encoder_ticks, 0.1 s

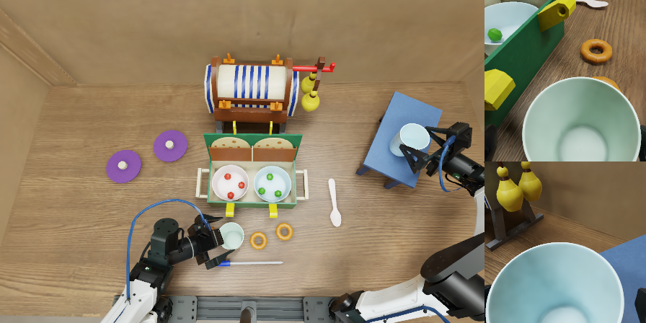R joints -44 117 90 -33 -67 -56, 440 -450 204, 78 54 -33, 56 -83 -4, 92. L joints -14 62 10 10 44 34, 199 72 87, 32 -81 -48, -93 -37 0, 92. Camera 148 -5 869, 33 3 -94, 0 -100 -3
1550,3378,3077,1671,1283,1415,92,1890,2749,2164,2158,2554,2439,92

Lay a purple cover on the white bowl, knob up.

1529,3369,3122,1603,1266,1353,93,1991,2681,2233,1971,2636,2579,93
